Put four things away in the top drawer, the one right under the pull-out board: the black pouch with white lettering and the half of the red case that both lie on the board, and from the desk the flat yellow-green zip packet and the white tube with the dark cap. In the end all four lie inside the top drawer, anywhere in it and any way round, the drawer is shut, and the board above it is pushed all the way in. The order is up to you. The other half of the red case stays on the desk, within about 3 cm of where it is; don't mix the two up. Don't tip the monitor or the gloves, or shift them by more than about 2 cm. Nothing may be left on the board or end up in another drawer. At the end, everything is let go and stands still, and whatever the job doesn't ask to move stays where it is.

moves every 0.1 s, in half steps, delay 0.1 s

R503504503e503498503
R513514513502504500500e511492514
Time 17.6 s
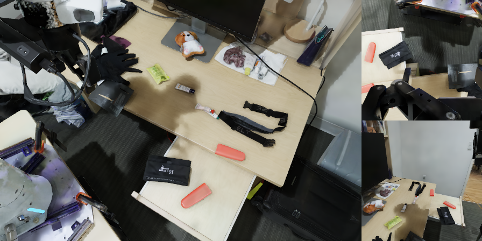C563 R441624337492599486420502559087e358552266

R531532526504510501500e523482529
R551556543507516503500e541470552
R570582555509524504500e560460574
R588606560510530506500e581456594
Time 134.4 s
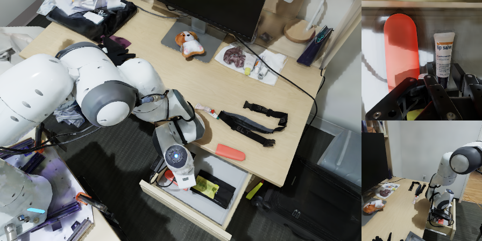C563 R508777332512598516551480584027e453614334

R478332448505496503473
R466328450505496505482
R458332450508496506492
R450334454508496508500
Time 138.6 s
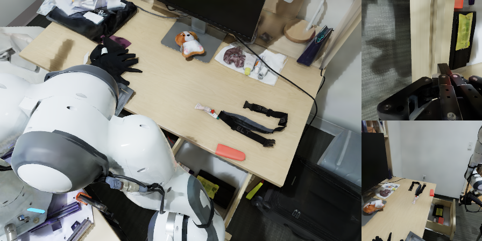C563 R511748275523588541545453576000e458590296

hold
hold
hold
hold
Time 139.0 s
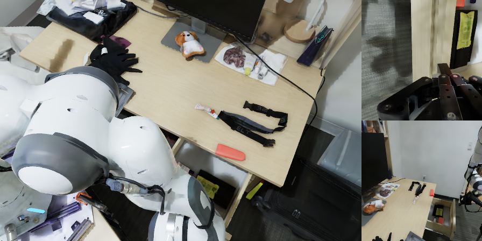C563 R512748274524588540545453576000e459591295

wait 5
R498526500
R499558502
R498586500
R500606498
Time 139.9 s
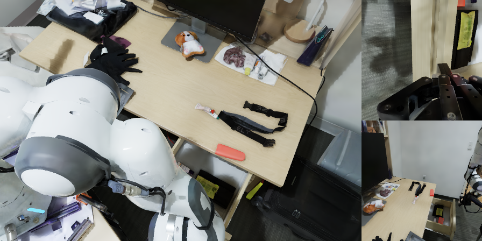C563 R511752275524588541545453576000e460594295

R501616494
R503618493
R513596503
R520574514
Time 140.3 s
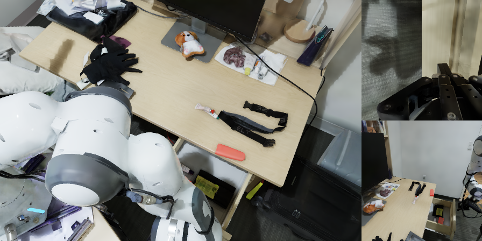C563 R510767275523588541545453576000e464605294

R528544522
R531524528500500498500
R539512544505500495500
R545508561509500494500
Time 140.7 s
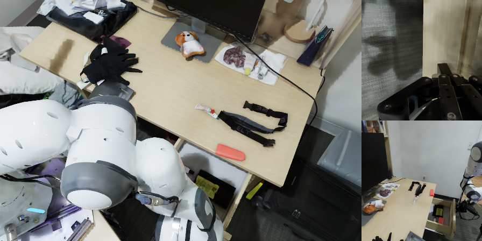C563 R514772280524588542544452575000e465612294

R534508550507500496500
R542508566509500496500
R547508577513500493500
R540508565511500495500
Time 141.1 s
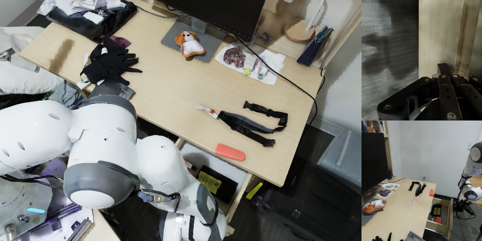C563 R519772287527585545543448574000e465613295

R544508574513500495500
R548510581515500494500
R538508567513500495500
R542508576515500494500
